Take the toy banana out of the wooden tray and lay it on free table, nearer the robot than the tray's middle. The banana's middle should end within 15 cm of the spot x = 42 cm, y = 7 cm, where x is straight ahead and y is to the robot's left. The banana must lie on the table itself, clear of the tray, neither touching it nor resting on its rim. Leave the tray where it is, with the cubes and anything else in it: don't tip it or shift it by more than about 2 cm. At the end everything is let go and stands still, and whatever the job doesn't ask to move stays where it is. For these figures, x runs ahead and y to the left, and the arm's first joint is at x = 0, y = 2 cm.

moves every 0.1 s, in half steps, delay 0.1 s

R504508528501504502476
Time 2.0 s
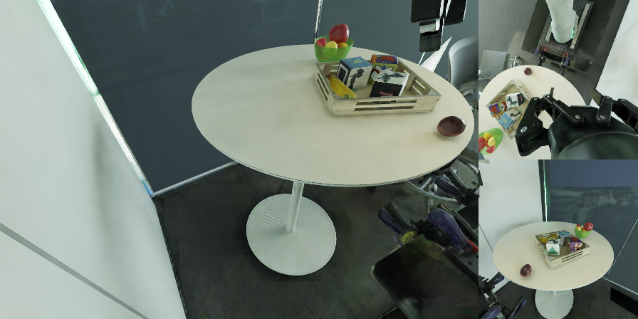C544 R575531337529595487430511429089e647448272

R508514553502506503476
R512522581505510504479
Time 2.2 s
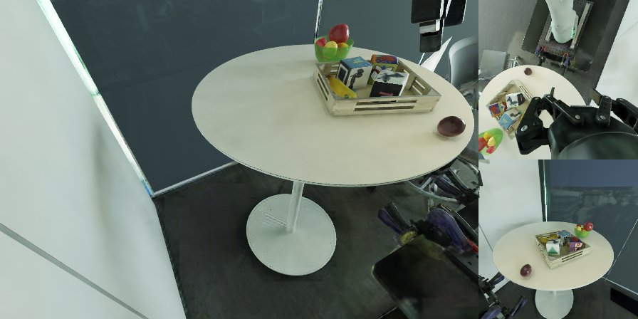C544 R575532338529595487430511430081e647448272

R517528601505514504489
R518530607505514504500
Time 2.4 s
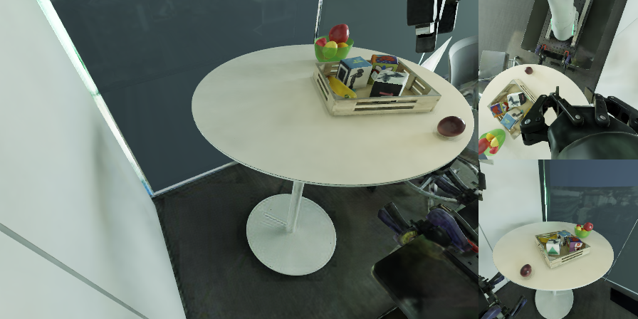C544 R576532341528595487428511431066e647448273

R511520582504510502500
R508518581505510504500
